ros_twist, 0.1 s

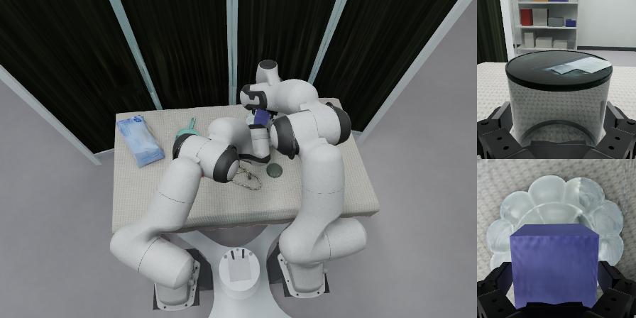R 673 -175 71, -1 0 -100, -39 -92 0, 81. L 555 -346 51, 13 -97 -19, -99 -13 1, 81. Camera -130 -4 1166, 46 -2 -89, -8 -100 -2

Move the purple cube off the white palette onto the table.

right_twist: {linear: {x: 0.001, y: 0.000, z: -0.006}, angular: {x: 0.00, y: 0.00, z: 0.00}}
right_gripper: {position: 0.040}
left_twist: {linear: {x: -0.017, y: 0.175, z: 0.076}, angular: {x: 0.00, y: 0.02, z: 0.21}}
left_gripper: {position: 0.042}
